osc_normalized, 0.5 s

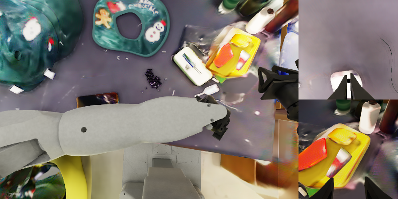R 468 -287 125, 82 7 -57, 8 -100 0, 39. L 328 -70 22, 0 0 -100, -81 59 0, 5. Camera 313 63 583, 12 3 -99, 2 -100 -3

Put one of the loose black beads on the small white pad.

[0.000, 0.000, 0.000, 0.000, 0.000, 0.000, 0.10, 0.022, 0.003, 0.004, 0.000, 0.000, 0.000, 1.00]
